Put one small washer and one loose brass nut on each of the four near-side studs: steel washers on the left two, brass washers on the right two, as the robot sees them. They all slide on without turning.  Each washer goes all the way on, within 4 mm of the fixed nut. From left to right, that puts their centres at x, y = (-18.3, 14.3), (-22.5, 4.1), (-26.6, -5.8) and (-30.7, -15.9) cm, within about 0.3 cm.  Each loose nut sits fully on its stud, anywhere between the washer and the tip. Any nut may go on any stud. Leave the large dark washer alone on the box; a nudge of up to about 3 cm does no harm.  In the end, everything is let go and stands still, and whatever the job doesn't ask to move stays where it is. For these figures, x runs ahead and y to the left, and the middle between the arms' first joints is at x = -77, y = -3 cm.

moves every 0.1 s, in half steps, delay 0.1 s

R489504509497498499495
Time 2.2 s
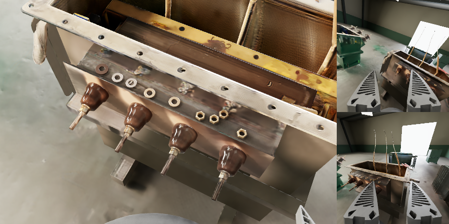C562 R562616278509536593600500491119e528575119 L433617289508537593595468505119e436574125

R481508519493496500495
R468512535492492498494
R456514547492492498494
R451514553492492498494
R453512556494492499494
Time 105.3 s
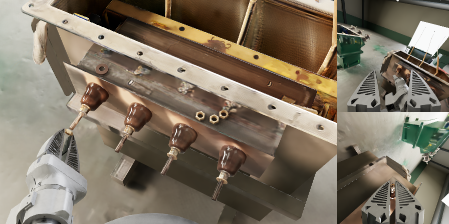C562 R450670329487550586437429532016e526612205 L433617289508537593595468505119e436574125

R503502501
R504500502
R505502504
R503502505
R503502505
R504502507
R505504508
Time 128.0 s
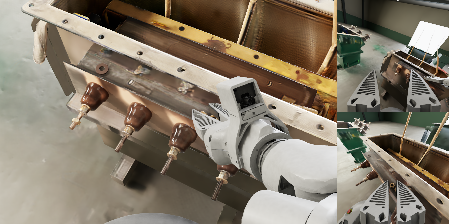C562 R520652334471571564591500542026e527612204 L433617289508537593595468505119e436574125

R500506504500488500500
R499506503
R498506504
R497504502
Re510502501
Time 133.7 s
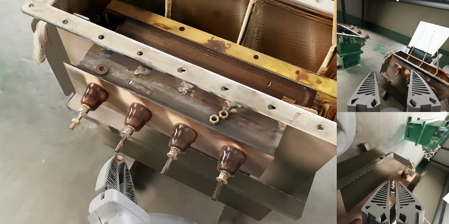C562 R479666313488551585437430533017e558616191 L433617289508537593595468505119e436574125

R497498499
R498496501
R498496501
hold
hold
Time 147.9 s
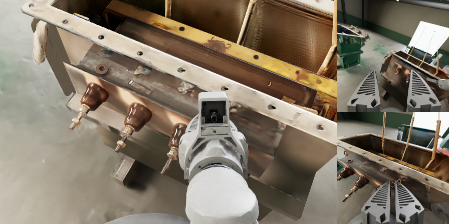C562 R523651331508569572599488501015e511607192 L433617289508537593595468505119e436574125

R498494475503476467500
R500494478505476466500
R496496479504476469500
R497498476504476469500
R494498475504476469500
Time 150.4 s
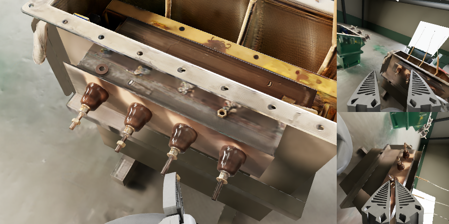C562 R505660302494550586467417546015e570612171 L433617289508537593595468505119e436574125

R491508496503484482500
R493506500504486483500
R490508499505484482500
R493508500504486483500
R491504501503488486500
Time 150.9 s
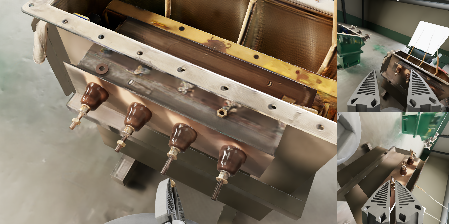C562 R504663301491550586451423540015e574610173 L433617289508537593595468505119e436574125

R492504503503486486500
R493506504502486485500
R493506504504486483500
R495502503504492491500
R497498502
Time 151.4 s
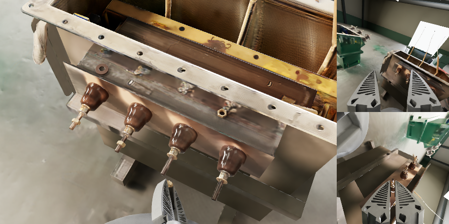C562 R503666301488551586438429534015e577609175 L433617289508537593595468505119e436574125

R494494502
R494494502
R494494502
R494494502
R494498499
hold
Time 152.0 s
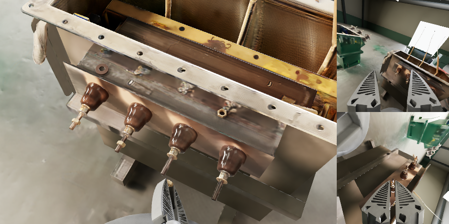C562 R503665301488550586438429533015e577609176 L433617289508537593595468505119e436574125

hold
hold
R493508504
R487516506
R485518510
R485518510
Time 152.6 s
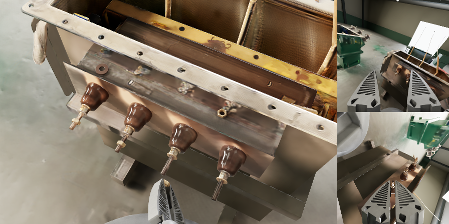C562 R501668302488550586437429532015e575610176 L433617289508537593595468505119e436574125

R490510506
R494508506
R497508507
R499508506
R500506504
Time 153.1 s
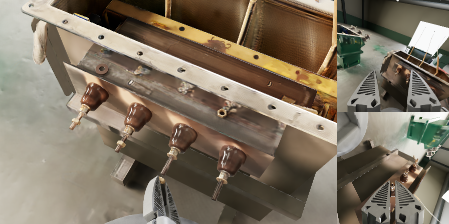C562 R499669304488549586437429532015e573612177 L433617289508537593595468505119e436574125

R502504506
R504504507
R504504507
R506502506
R507502507
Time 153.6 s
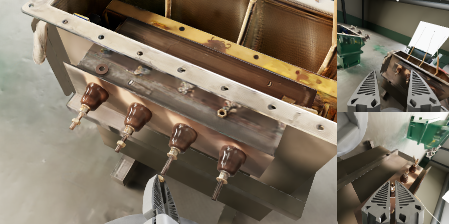C562 R499670305488549586437429532015e573612178 L433617289508537593595468505119e436574125

R509502511
R510502512
R510502512
R508502509
R506502506
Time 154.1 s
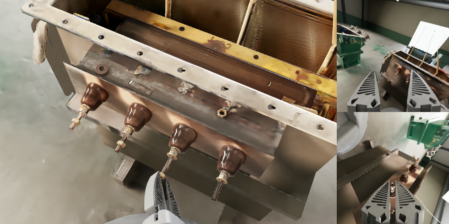C562 R499670306487550586437429532015e573612179 L433617289508537593595468505119e436574125

R507500503
R507500503
R505500504
R505500504
hold
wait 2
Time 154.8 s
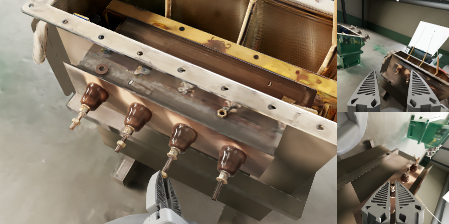C562 R500670307488550586437429532015e573612179 L433617289508537593595468505119e436574125

R503500505
R505500511
R506500513
R505500511
R505502508
R505502508
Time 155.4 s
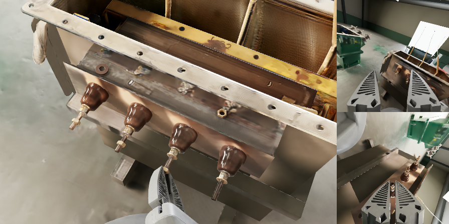C562 R501670309488550586438429532015e574612181 L433617289508537593595468505119e436574125

R506502510
R504502510
R502502503
hold
hold
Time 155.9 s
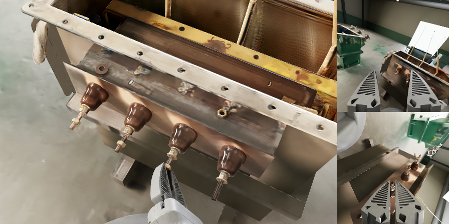C562 R502670311488550586437429532015e574612182 L433617289508537593595468505119e436574125

hold
R500502500500498500514
R500502500500500500513
R501500502499500498508
hold
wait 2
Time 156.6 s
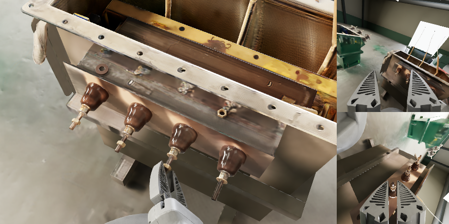C562 R502671311488550586437429532027e575611182 L433617289508537593595468505119e436574125

R506490494
R509484487
R513484482
R514486481
R513484482496504509500
R513482482492508521500
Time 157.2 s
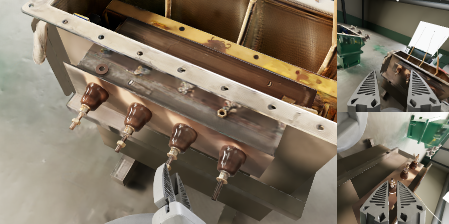C562 R504666308487550586439428533027e579609180 L433617289508537593595468505119e436574125

R511484481489510531500
R513482482488510534500
R513480487489510535500
R514480489489510535500
R516480492491510534500
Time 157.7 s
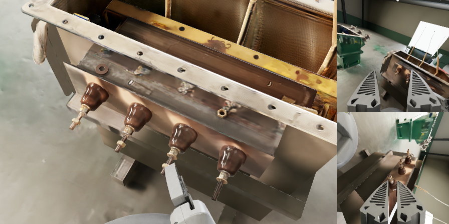C562 R507660306478553582466417544027e585605176 L433617289508537593595468505119e436574125

R516480495492512536500
R518484498492512536500
R518488498492512536500
R516490499494514535500
R512492500494514535500
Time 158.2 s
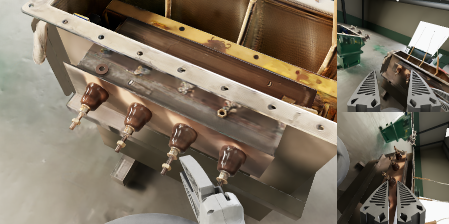C562 R512654308471548583500414551027e589601172 L433617289508537593595468505119e436574125

R511494502494514535500
R510492505494516535500
R512496507493518533500
R513500509494518532500
R514500510494520532500
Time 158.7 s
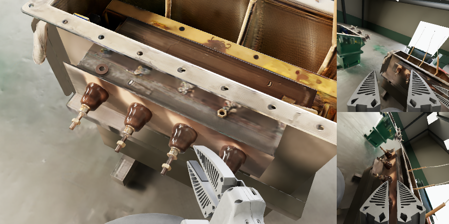C562 R516650311470543585530420551027e586602167 L433617289508537593595468505119e436574125

R514502510493522533500
R513500513493524533500
R513500513493524530500
R515502516491524530500
R518504517491526530500
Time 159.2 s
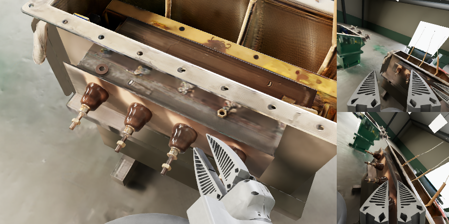C562 R520648316476539589561435545027e575607163 L433617289508537593595468505119e436574125

R516502518489528528500
R516506518488526529500
R517500523488526529500
R515498524487526527500
R513498525485526529500
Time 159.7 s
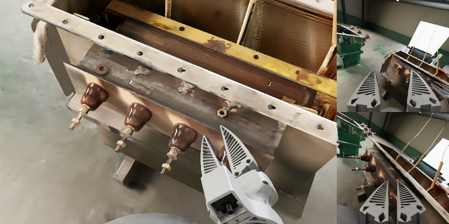C562 R526649322488545589585459532027e557613165 L433617289508537593595468505119e436574125

R513498525485526529500
R509498525485526529500
R509498525487524527500
R504498517492514517500
R499504513491510515500
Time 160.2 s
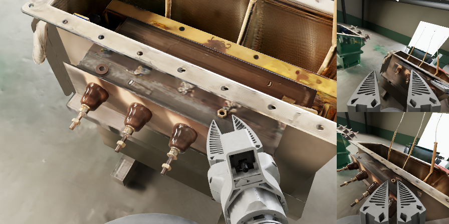C562 R530648327495553585597481517027e541616175 L433617289508537593595468505119e436574125

R501508513489512516500
R500504514489510516500
R496504509491508513500
R494504509493508512500
R494506509493508512500
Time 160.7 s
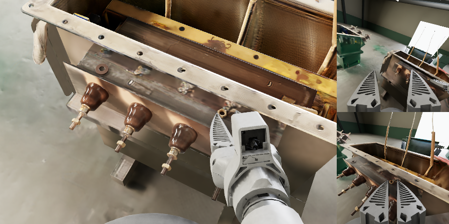C562 R531649330497559581599493509027e533616183 L433617289508537593595468505119e436574125

R496506509493506512500
R496504509493506512500
R493502504495502508500
R489502502
R492504498
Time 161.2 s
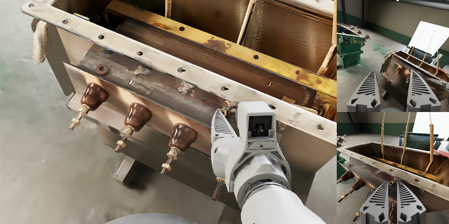C562 R532649332497561579600499505027e529615187 L433617289508537593595468505119e436574125

R492504498
R492504498
R492504498
R494502499
hold
hold
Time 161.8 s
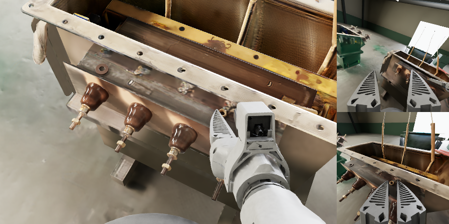C562 R531650332496562579600500505027e529615188 L433617289508537593595468505119e436574125

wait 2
R499502506
R496504512
R496504517
R496502517
R500500512
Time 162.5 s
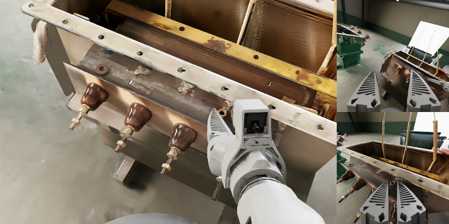C562 R530652334495562578600500506027e529615189 L433617289508537593595468505119e436574125

R501502509
R501504509
R503504508
R505504508
R505504508
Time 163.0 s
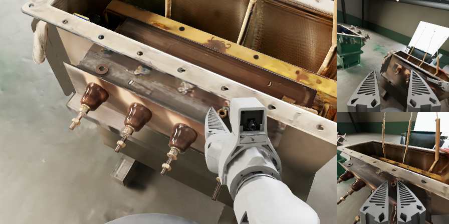C562 R530653335495562578600500506027e528615190 L433617289508537593595468505119e436574125

R503502505
hold
R503502501500502500495
R503502501500502500495
R503500501501500497494
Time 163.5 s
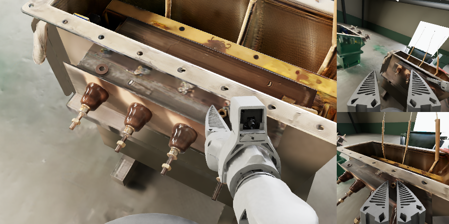C562 R530653336495562579600501505024e528615190 L433617289508537593595468505119e436574125

R504500500501500497494
R502500499500500500494
R500500500500500500494
R500500500500500500494
R500500500500500500495
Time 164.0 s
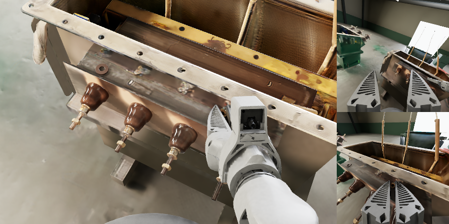C562 R530653336496562579600500505015e528615190 L433617289508537593595468505119e436574125

R500500500500500500495
R500500500500500500507
hold
hold
hold
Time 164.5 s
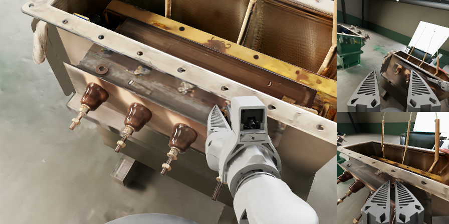C562 R530653336496562579600500505015e530615190 L433617289508537593595468505119e436574125

R498494494502494492500
R497486488503486482500
R498484478504480473500
R500488469507476470500
R499494465506474468500
R497494466506474468500
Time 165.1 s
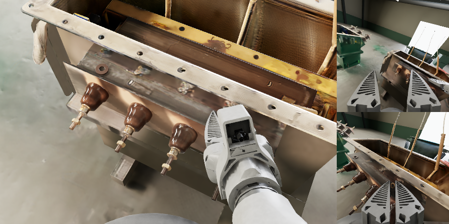C562 R528651331495560580596481520015e540617185 L433617289508537593595468505119e436574125

R497494466506476468500
R499494465506476468500
R499496465506474468500
R499498465507474467500
R499500465507474467500
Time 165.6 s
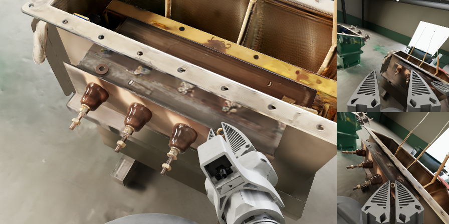C562 R527650322494557582578451540015e562615178 L433617289508537593595468505119e436574125

R497502466507474470500
R499502465507474470500e565474480
R498504463506474468500e563470484
R494506461504474469500
R499504465504474469500
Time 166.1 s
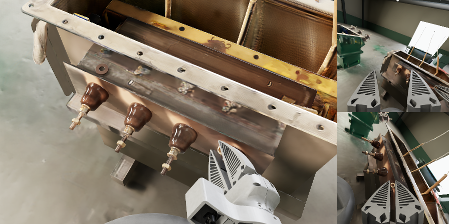C562 R526652312490555583550431552015e580607174 L433617289508537593595468505119e436574125

R501502468507474470500
R501502468507474470500
R500504467506474468500
R502504470508474469500e543462496
R503504472507474470500e538462492
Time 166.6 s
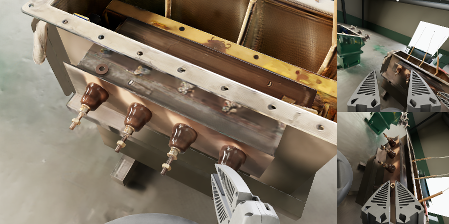C562 R526652305487554583520419555015e593598174 L433617289508537593595468505119e436574125

R499518461504474469500
R502516463504476469500
R504514469504476469500
R506514472506474468500
R505518471507474470500
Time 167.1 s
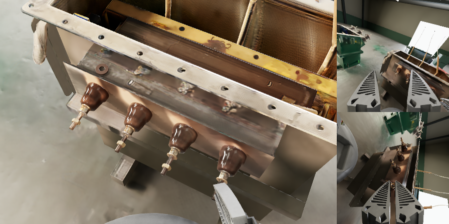C562 R526656295483554583481416551015e602589172 L433617289508537593595468505119e436574125

R505522471505476471500
R504524473503478472500
R502516485503486482500
R501516490502488485500
R500516493502486485500
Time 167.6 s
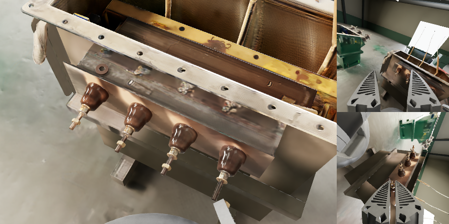C562 R527660290480554582456421542015e606584172 L433617289508537593595468505119e436574125

R500516493502488485500
R500512496501490487500
R498510497502492492500
R497508499504492491500
R497512499501490487500
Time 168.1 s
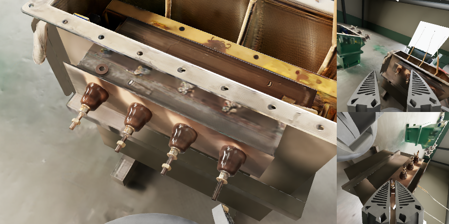C562 R527663289479555581444426536015e606583173 L433617289508537593595468505119e436574125

R497512502501488487500
R497506502502492492500
Re496504490
Re496504490
R497506492
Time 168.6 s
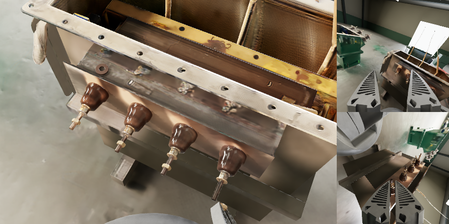C562 R527664290479555581437429532015e606583173 L433617289508537593595468505119e436574125

R500504496
hold
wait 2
R493510504
R487518509
R480518510
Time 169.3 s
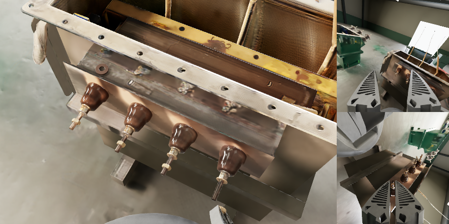C562 R526667289478556580437429532015e605585172 L433617289508537593595468505119e436574125

R481518512
R488512508
R493506507
R494506509
R496504509
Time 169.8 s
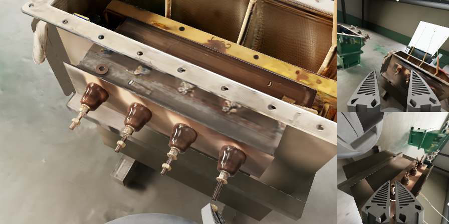C562 R523670291478556580437429532015e602589172 L433617289508537593595468505119e436574125

R498502508
R500500507
R503500508
R504500507
R503500508
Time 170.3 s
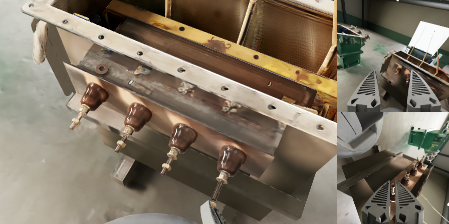C562 R523671292478556580437429532015e601590173 L433617289508537593595468505119e436574125

R504498510
R505498511
R506496513
R506498513
R505498511
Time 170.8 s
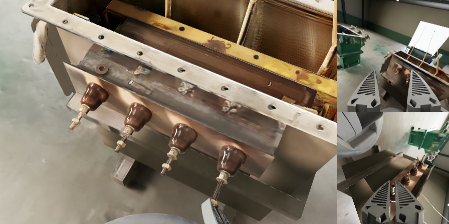C562 R524671294478556580437429532015e602590174 L433617289508537593595468505119e436574125

R504498507
R504498507
R505498508
R505496508
R504496507
R504498507
R504496507
R504496507
R504498507
R504496507
R507496507
R505496508
R502498499
R496496490
R497496488
R496498486
R497498492
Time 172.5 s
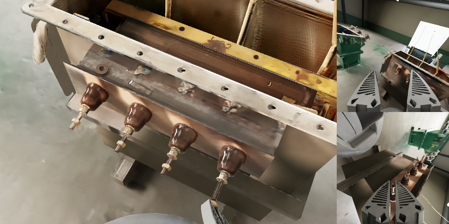C562 R523671292478556580437429532015e602590173 L433617289508537593595468505119e436574125

hold
R501498502
R502498503
R503498505
R504498507
R503498508
R504498510
R505498511
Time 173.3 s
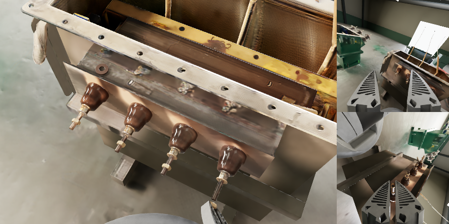C562 R523671292478556580437429532015e602590173 L433617289508537593595468505119e436574125

R505498511
R506498513
R507500515
R506498510
R505498508
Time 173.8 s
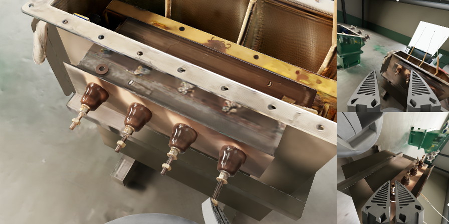C562 R524671294478556580437429532015e602590174 L433617289508537593595468505119e436574125

R504498507
R504498507
R507498507
R506498506
R506498506
R506498506
R506498506
R506498506
R505498504
R505498504
R506498506
R501498497
R495498489
R494498487
R493498485
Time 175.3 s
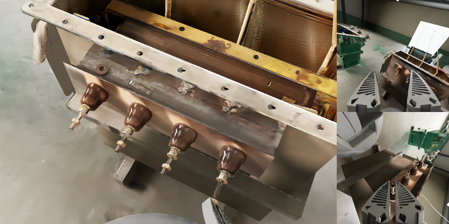C562 R524670293479555580437429532015e602590174 L433617289508537593595468505119e436574125

R492500488
R495500492
R496500498
R497500499
R498500501
R499500503
R499500503
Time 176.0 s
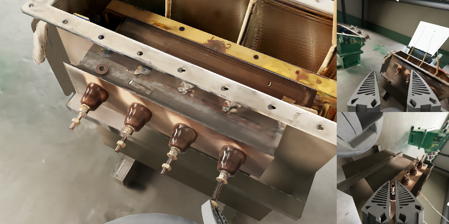C562 R524670293479555580437429532015e602590173 L433617289508537593595468505119e436574125

R499500503
R500500504
R502500506
R503500508
R504500510
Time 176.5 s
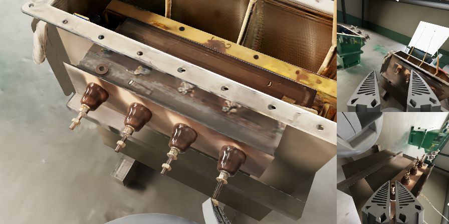C562 R524671294478556580437429532015e602590174 L433617289508537593595468505119e436574125

R503500508
R503500505
hold
hold
R504500507
R506500513
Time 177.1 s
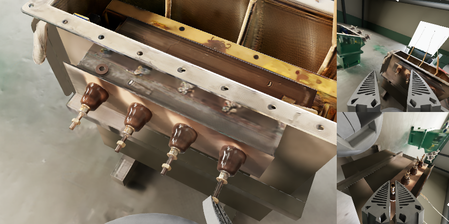C562 R524671295478556580437429532015e602590175 L433617289508537593595468505119e436574125

R506500513
R505500511
R504500510
R504500510
R504500510
